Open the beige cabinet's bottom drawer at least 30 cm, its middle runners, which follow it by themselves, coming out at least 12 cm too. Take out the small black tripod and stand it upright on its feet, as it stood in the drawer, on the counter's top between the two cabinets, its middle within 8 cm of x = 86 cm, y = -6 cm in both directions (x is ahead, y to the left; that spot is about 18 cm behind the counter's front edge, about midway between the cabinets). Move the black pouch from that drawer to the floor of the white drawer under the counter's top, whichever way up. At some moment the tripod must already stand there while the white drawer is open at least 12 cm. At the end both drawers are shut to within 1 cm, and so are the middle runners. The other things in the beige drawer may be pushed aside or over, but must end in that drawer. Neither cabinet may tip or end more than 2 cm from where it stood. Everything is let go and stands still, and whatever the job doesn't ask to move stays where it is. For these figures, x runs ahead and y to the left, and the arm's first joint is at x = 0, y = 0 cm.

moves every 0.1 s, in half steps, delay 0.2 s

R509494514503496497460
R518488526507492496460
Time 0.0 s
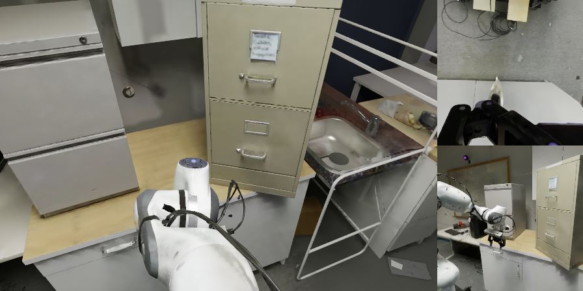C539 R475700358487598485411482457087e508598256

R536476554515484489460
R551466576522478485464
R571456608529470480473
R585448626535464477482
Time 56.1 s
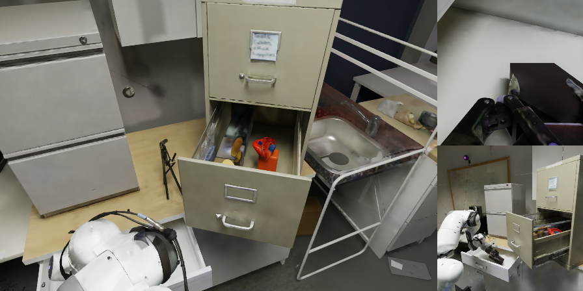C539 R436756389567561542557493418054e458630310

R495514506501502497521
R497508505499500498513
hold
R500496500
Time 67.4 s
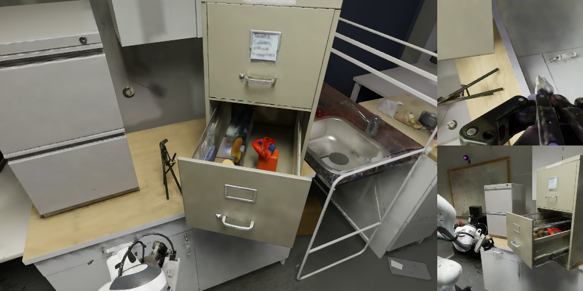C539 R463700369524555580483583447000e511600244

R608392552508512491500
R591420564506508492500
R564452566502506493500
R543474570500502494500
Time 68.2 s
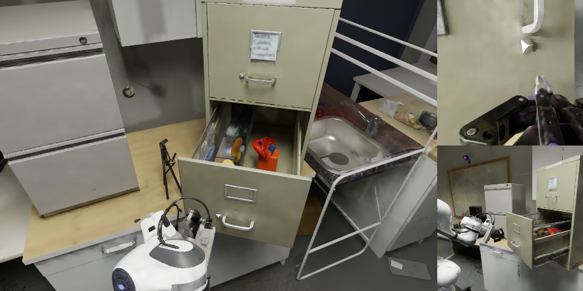C539 R487678380533549580479587455000e518605232

R509494556500498494500
R510494558
R510494566
R512496574503498497500
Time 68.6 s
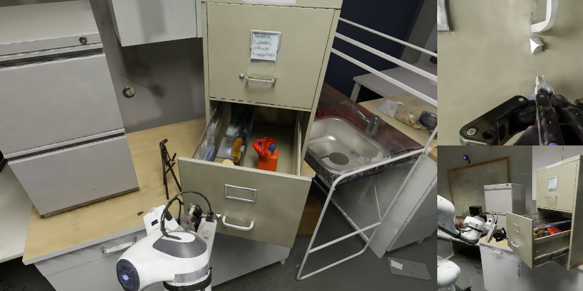C539 R488678384533550580481587454000e517603236

R518494597505496494500
R523492621506496494500
R529492648506496494500
R532490670508498493500
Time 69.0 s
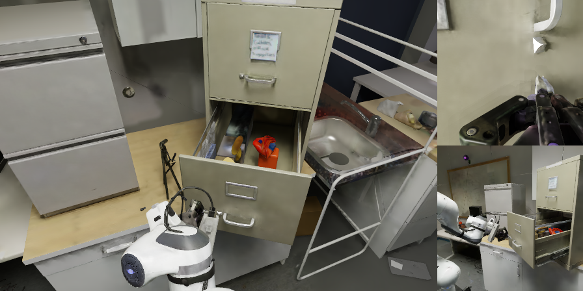C539 R489678388532549581481587455000e515601241

R536490690508498493500
R540490701510498491500
R539488708510496491500
R541488711512496490500
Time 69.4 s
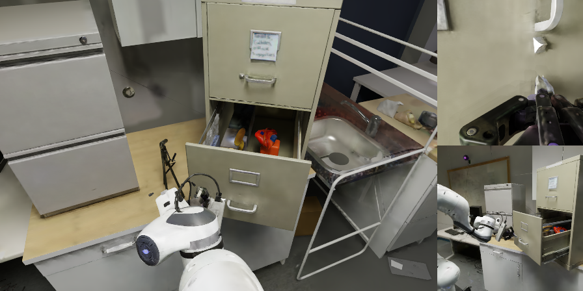C539 R492678403530547583482588457000e511598254

R541488711512496490500
R539486712513496490500
R536486704513496490500
R535486699513496490500
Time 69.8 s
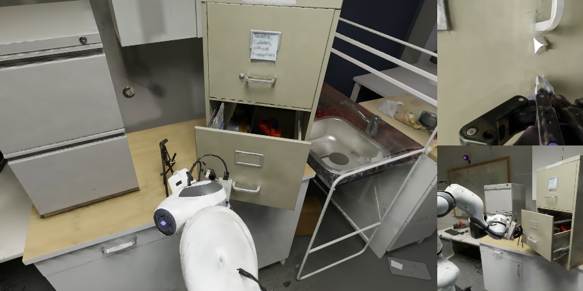C539 R497678424529545585483590459000e505598273

R531484681513496490500
R526484666512494490500
R522484644512494490500
R518484624510496491500
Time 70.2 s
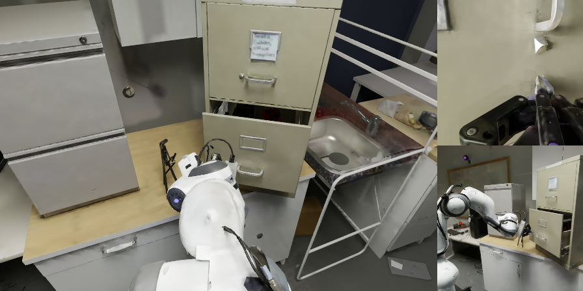C539 R501678443529542586485591461000e500602290

R514484611508496491500
R513486601508496491500
R511486597506498492500
R511486595506498492500
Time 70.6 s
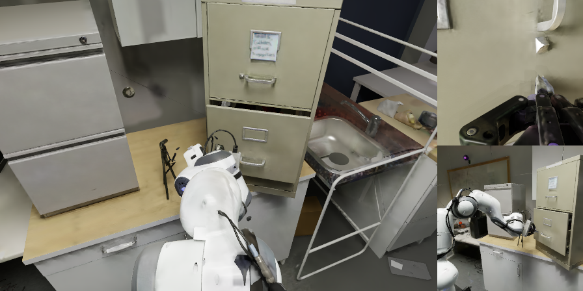C539 R504678455529540587486592463000e498607300

R510486593506498492500
R510486591506498492500
R505486578504498492500
R504486566504498492500
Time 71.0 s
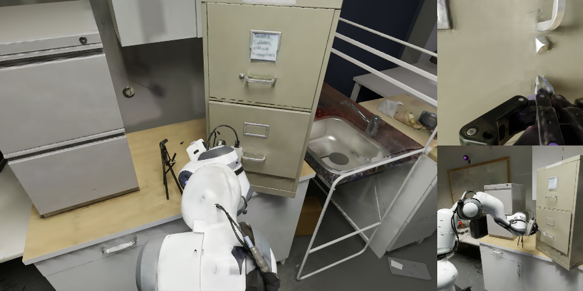C539 R506678462529539587486592463000e498610305

R502486554504496492500
R500488548505496490500
R500488548505498490500
R500488548505498490500
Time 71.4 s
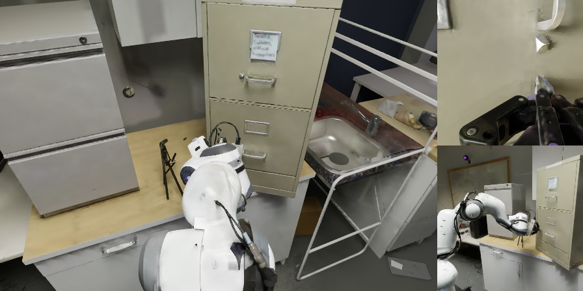C539 R506678465529540587485592463000e498612308

R500488548505498490500
R500488548505498490500
R500488548505498490500
R500488548505498490500
R500488548505498490500
R500488548505498490500
R500488548505498490500
R500500500500500500500
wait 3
R500506500
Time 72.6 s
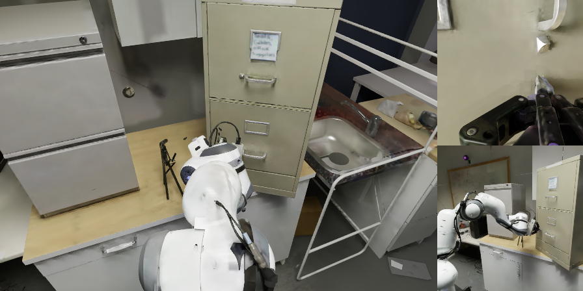C539 R506677465529540587485592463000e498612308

R500508500
R500506500
R500506500
R496500489
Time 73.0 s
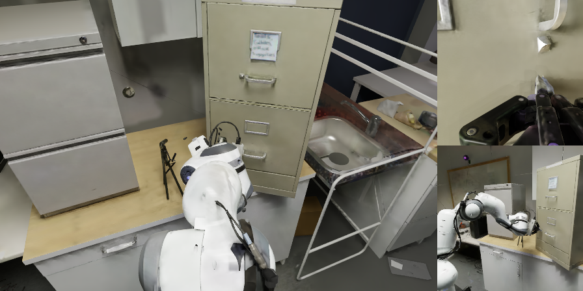C539 R506677464529540587485592463000e498611308

R493494477
R486482448
R481470420
R476452388501500497540
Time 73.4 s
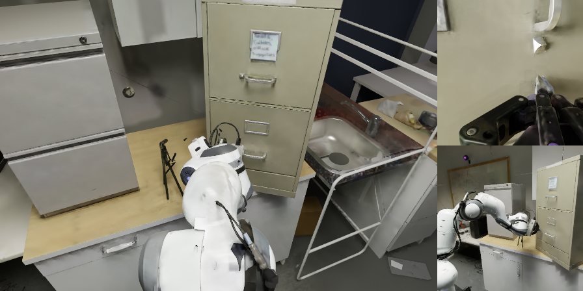C539 R506678463528540587484591463000e498610306

R476438363503502497540
R479436358503502495540
R482440361502502493540
R490452388501502491540
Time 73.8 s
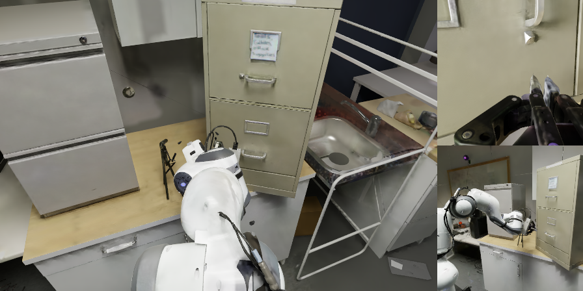C539 R501673451527541587482591462015e500605295

R494464412500502492540
R497478444500502492540
R501488468500502494540
R502492487500504494534
